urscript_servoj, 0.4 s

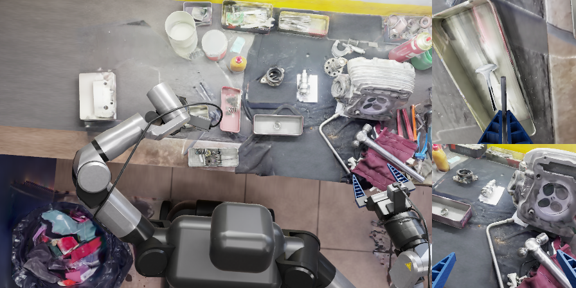R joints 50 -58 -94 -124 55 -76 65, 248 -415 223, 77 30 -57, 39 -92 4, 101. L joints 60 151 80 -99 -63 -79 -40, 380 188 69, 1 0 -100, -98 18 -1, 4. Camera 246 44 1403, 4 0 -100, 8 -100 0
servoj([0.8666, -1.0119, -1.6475, -2.1565, 0.9519, -1.3255, 1.1401]) # right
rq_move(0) # right
servoj([1.0465, 2.6404, 1.3991, -1.7274, -1.0916, -1.3705, -0.7014]) # left
rq_move(245) # left

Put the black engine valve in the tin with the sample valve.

servoj([1.0921, 2.6700, 1.3219, -1.7455, -1.1287, -1.2582, -0.7047]) # left
rq_move(255) # left
